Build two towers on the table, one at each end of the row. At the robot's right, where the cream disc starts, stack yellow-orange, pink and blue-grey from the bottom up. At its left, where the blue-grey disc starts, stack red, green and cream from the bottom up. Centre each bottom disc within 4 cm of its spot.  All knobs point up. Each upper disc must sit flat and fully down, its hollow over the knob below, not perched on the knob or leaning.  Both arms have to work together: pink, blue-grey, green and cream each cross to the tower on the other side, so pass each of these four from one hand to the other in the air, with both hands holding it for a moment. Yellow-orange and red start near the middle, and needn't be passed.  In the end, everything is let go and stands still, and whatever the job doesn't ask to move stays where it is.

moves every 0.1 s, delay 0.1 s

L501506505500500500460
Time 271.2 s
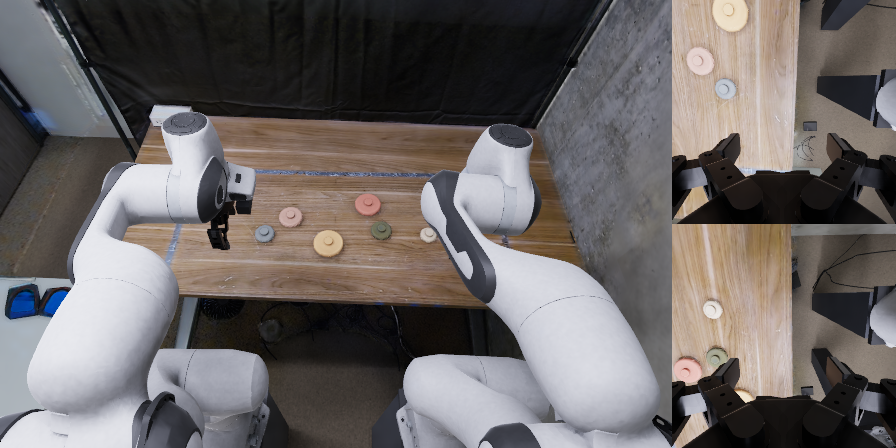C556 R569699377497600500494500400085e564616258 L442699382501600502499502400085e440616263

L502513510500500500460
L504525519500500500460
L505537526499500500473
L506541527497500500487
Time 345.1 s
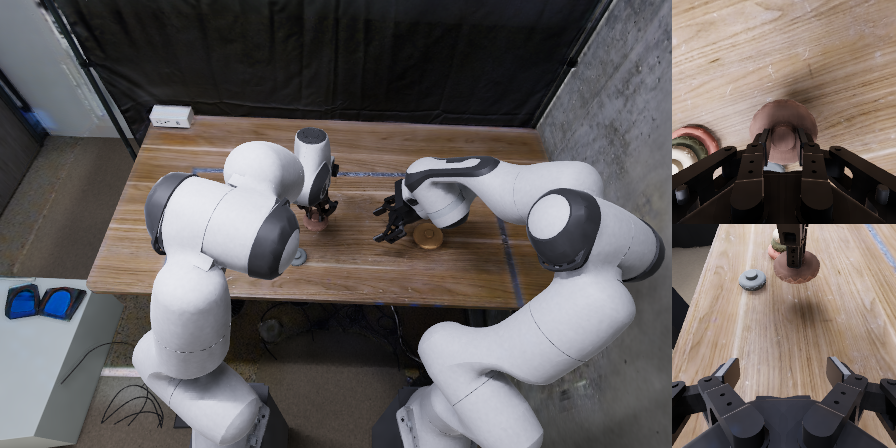C556 R530753420428570502505502600085e603631338 L492752427500600501596500473025e463620336

R453499511502500528500 L519487486499485501490
R460499510502500524500 L515487488499487501490
R460498512502500523500e549577513 L517488490499488500490
R463498512502500521500e542576511 L515488492499489500490
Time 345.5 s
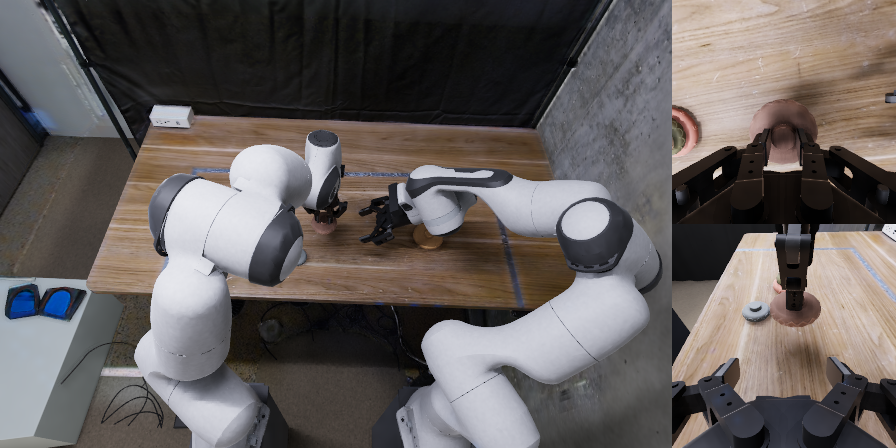C556 R519753420416555502502500600085e617646341 L498751425500600501599500486025e464620334

R464498511501501520500 L514489493499489500490
R468498510499502518500 L513489494499491500490
R473499509498502514500 L512489496499494500490
R477500508499501509500e515548506 L511489498499497500490
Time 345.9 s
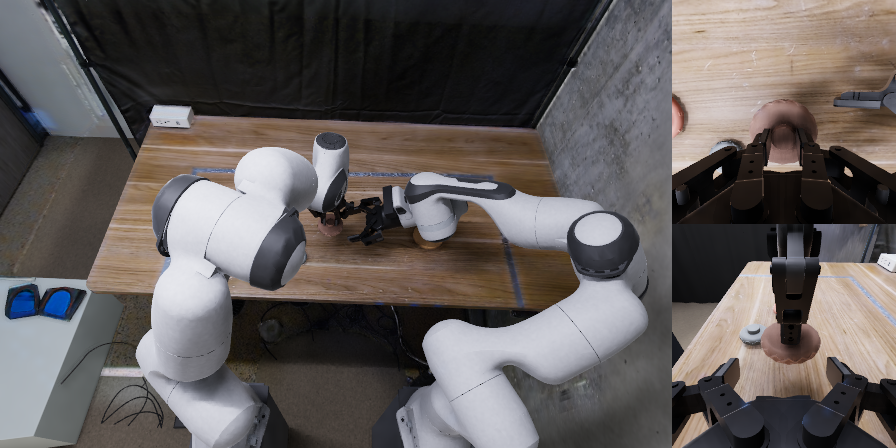C556 R511752421409542502502499600085e625660343 L502751423500600501600500496025e465620334

R481501508499501506500e512542505 L509489500
R481500507498502505500 L509489501
R482500506497502506500 L509490501
R483502504497502505500e507534504 L510490501
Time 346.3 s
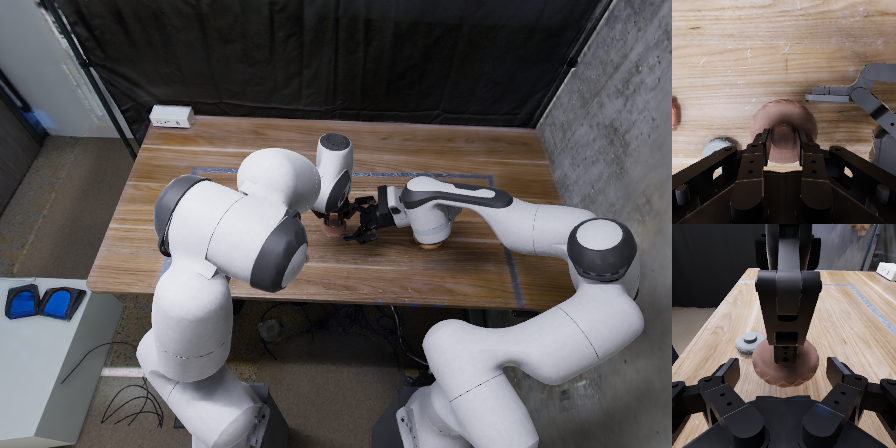C556 R507751422409541503501497600085e627667344 L504750422500600501600500496025e466620333

R484503504496501504500e506534504 L510491501
R486503503496502505500 L509491501
R488502503496502506500 L507492501
R491503503496502505500 L505493502
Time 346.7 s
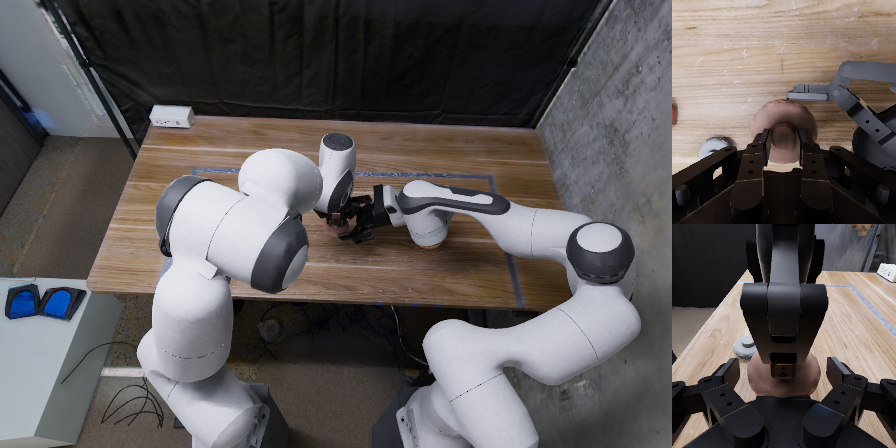C556 R505751422409541502501497600085e628671344 L505750422501600501600499496025e466620333

R493503502496501505500 L504493502
R494503502496501504500 L504493502
R493503502496501504500 L504493502
R494504502497501503500 L504494502
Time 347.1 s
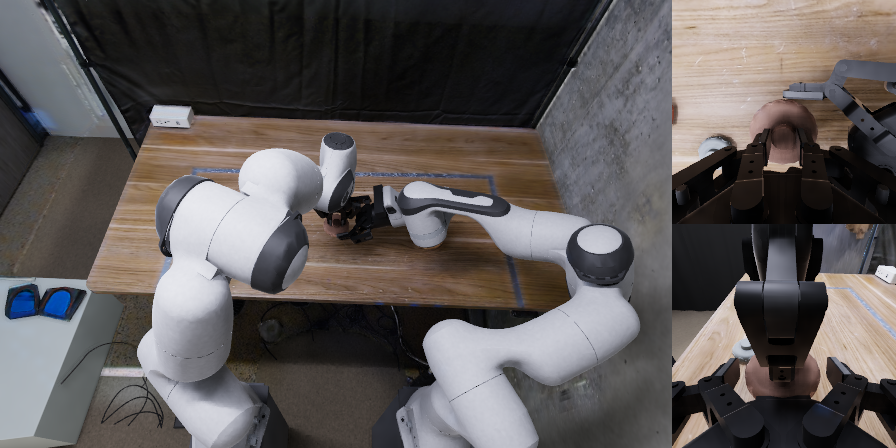C556 R505751422408540503502498600085e629674344 L506749422500600500600500497025e466620333

R495504502498500503500 L503496502
R497504501 L501498501
R498504500
R500504499
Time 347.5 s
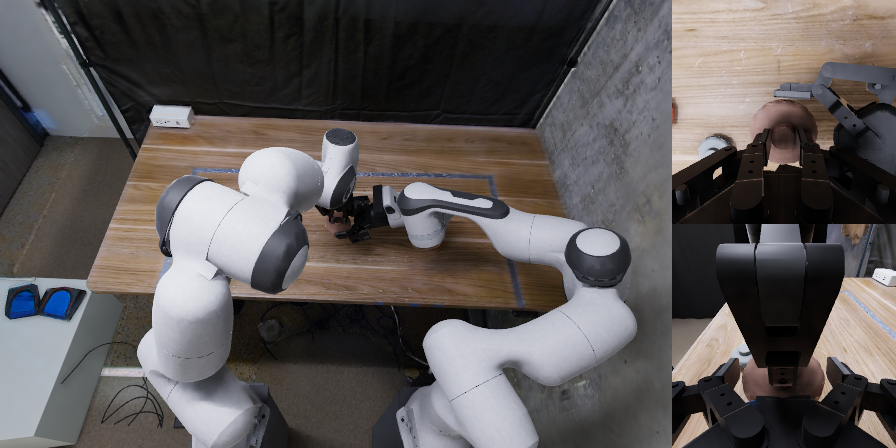C556 R503752423407536503504500600085e630677344 L507748423500600500600500497025e466620333

R500502499
hold
hold
hold
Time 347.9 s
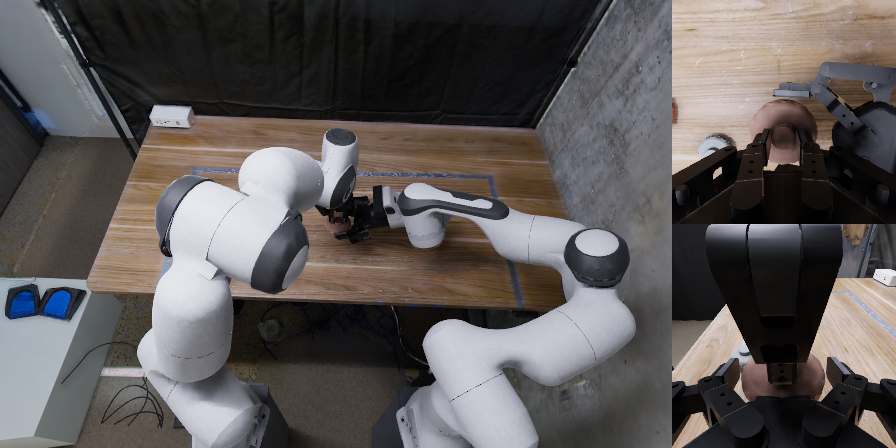C556 R503752423407536503503501600085e630678344 L507748423500600500600500497025e466620333

R501501499
R502501499
R502501499
R503501498
R502501498
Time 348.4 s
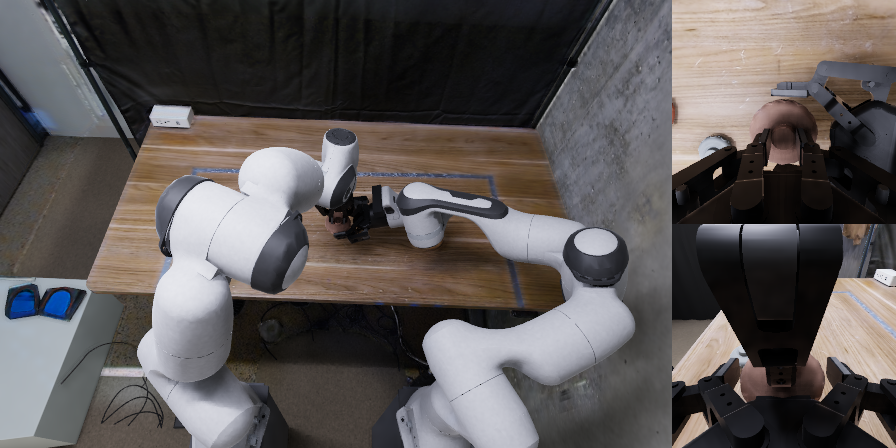C556 R503752423407536502503500600085e629677345 L507748423500600500600500497025e466620333

R502501498
R501501498
R500501498
R499500498
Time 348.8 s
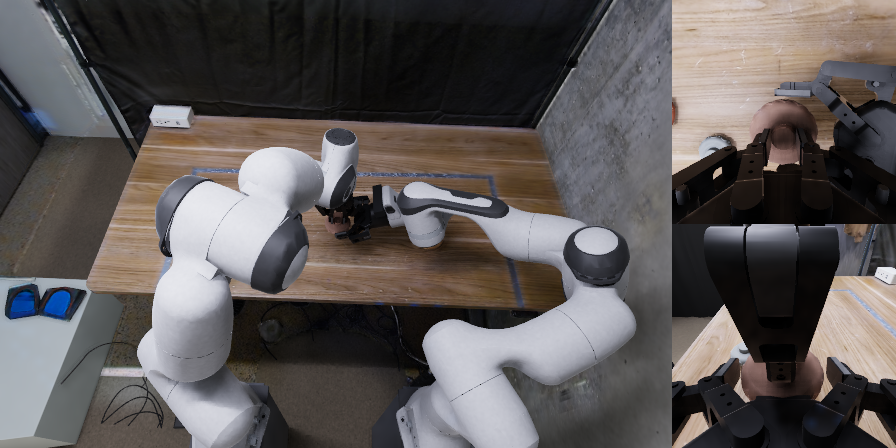C556 R504752423407538502502500600085e629676345 L506748423500600500600500497025e466620333

R499500498
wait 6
R500496501
R500493501
R500493501
R500493501e504503496
R500494501e505507495
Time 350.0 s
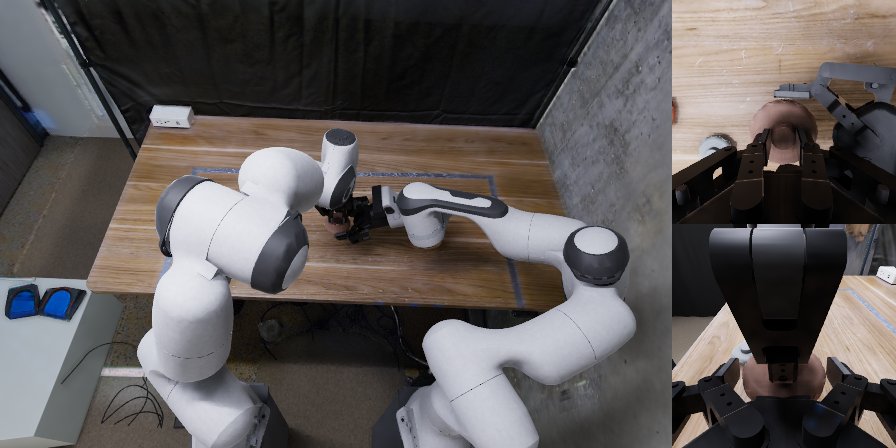C556 R503752422407538502502500600085e629676345 L506748422500600500600500497025e466620333

R500495500
R500495501
R500495501
R500496501500501502460
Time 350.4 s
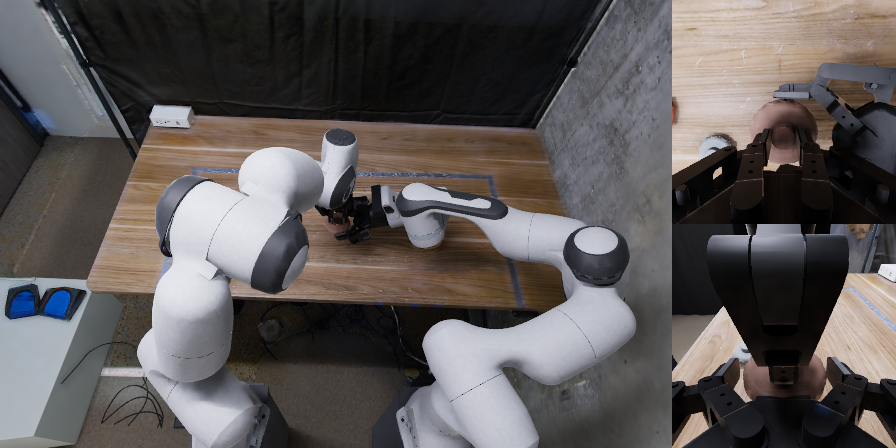C556 R503752422408539501501501600085e629676344 L506748422500600500600500497025e466620333

R500496501500501502460e507514494
R499497501500501502460e506515495
R497498500500501503460
R497498501500501503460
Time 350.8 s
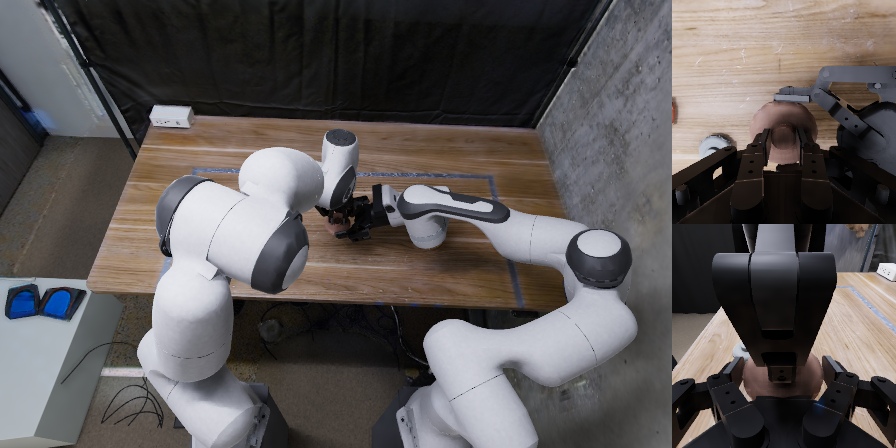C556 R504752422408539502502500600075e630678343 L506748422500600500600500497025e466620333

R497498501500501502460
R497498500
R498498500
R498498500
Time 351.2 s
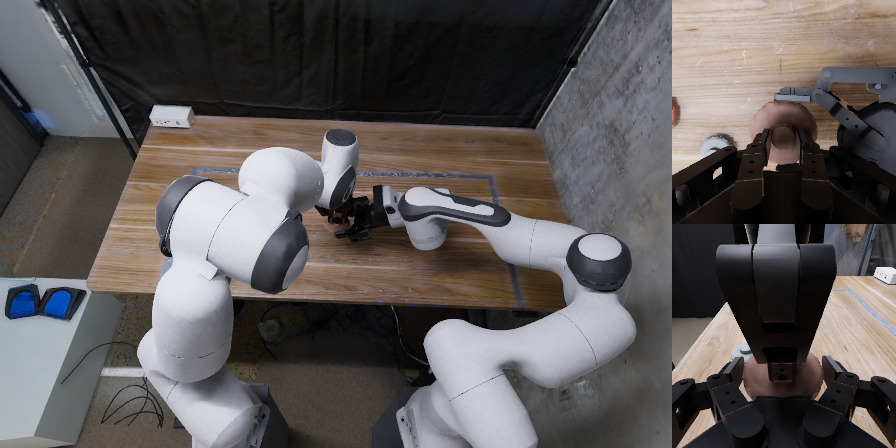C556 R504752423407537503503500600075e631680343 L506748423500600500600500497025e466620333

R498498500
R498498500
R498498500
R498498500
R498498500
R498498499
R498498499
R498499499
R499499499 L502501499
R499499499 L502501499
L502500499500499500518
L501500499500499500518
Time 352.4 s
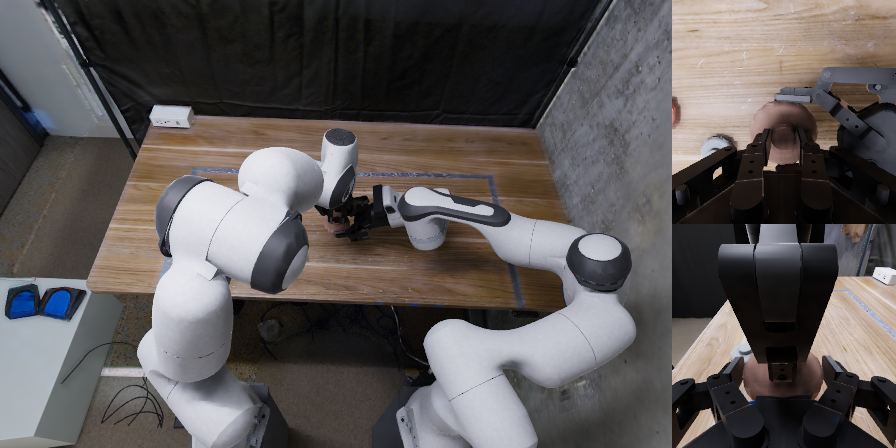C556 R504751423407537503503500600075e631680343 L506748423500600500600500497025e466620333

L501498499500499500518
L501497499499500500513
R503505500 L500489499
R504507500e502507499 L501482498
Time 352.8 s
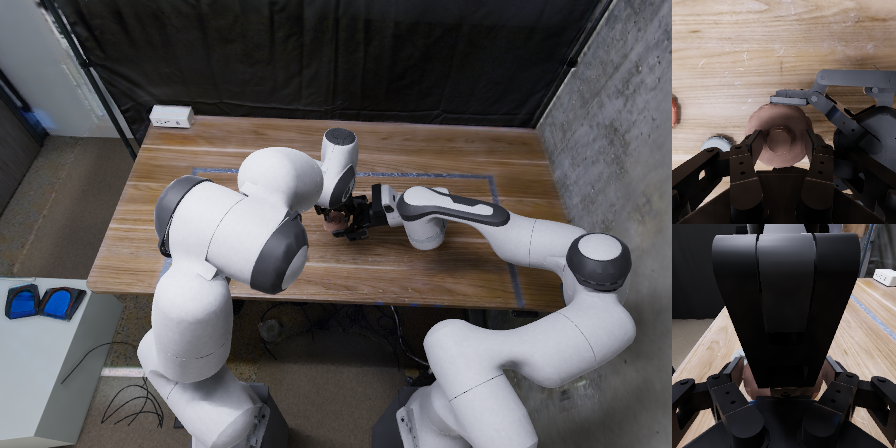C556 R502750423407537503503500600075e631680343 L506747423500600501600500497043e466619332

R504510500e502510499 L498479497
R504513500 L496477495
R513514502 L494481492
R522514504500502500490 L492486490
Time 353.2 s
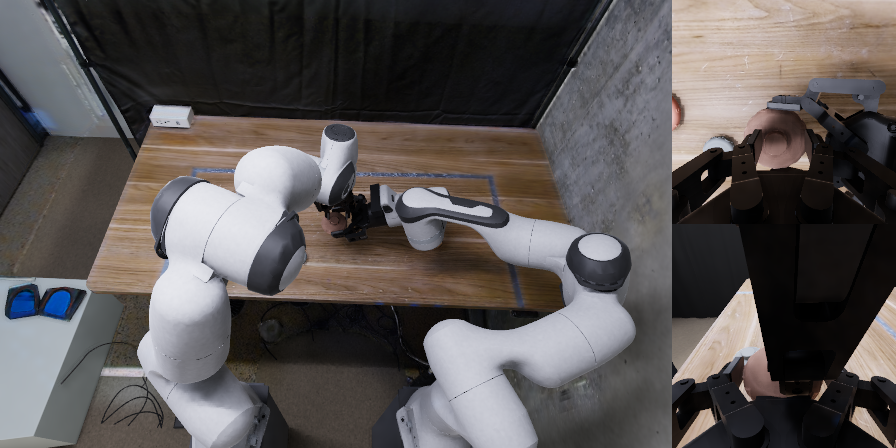C556 R501750422407537502502500600075e631681342 L506744424501600501600499498043e465619332

R538515505500504500490 L487493487
R551515504500505500490 L482498484
R549515502500505500490 L482499483
R552515500501505500490 L479500481
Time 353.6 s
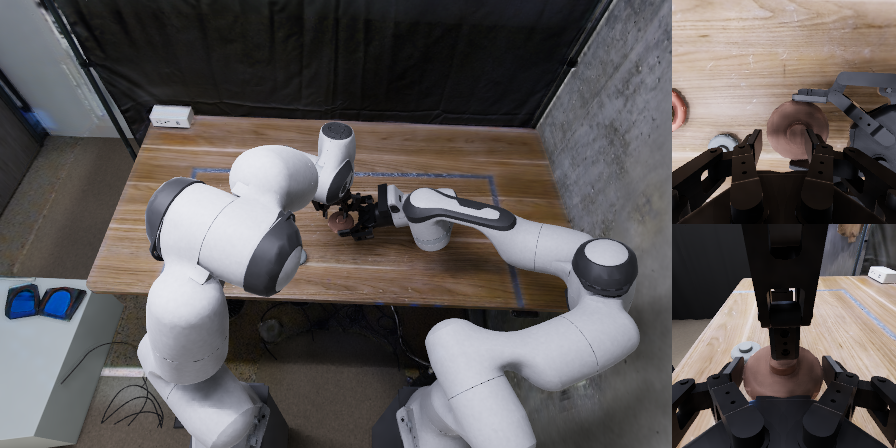C556 R510751424407537506507502600075e634681338 L503744423500600500600500498043e463618331

R552515499501505499490 L478500481
R554515499502505499490 L476502481
R556515499502505499490e517509464 L474504480
R558516499502504498490e516509463 L472505480
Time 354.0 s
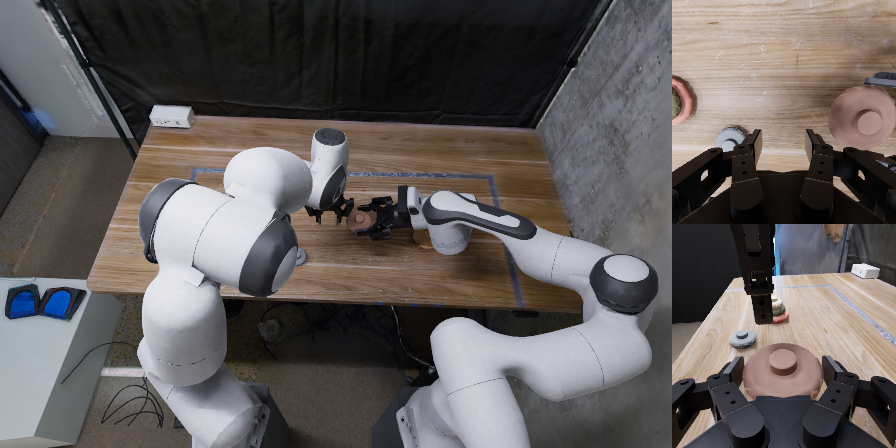C556 R524751425408537512513501599075e639681329 L498746420499600500600501500043e462617330

R558515499501505499490 L471506480
R557515499500506500490 L471506480500503499500
R556515500500506500490 L472506480500503499500
R556515500500506500490 L472506480500503499500
